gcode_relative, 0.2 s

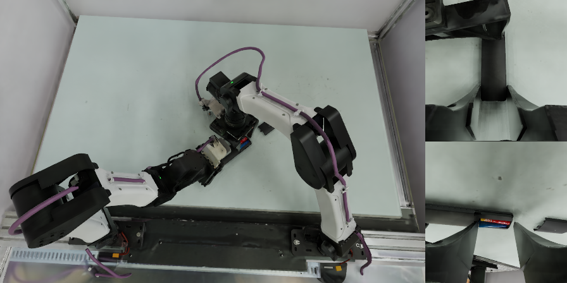R 294 -63 24, -3 -2 -100, 79 -62 -1, 55. L 215 16 20, 55 -63 -54, -75 -66 0, 38. Camera -27 21 821, 36 1 -93, 5 -100 1

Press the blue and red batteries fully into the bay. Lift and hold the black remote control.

T1 G91 G1 X-0.7 Y-0.1 Z6.0 A0.5 B-0.6 C0.0 S54.2
T2 G91 G1 X-0.3 Y-0.5 Z0.2 A-0.1 B0.0 C-0.1 S0.0
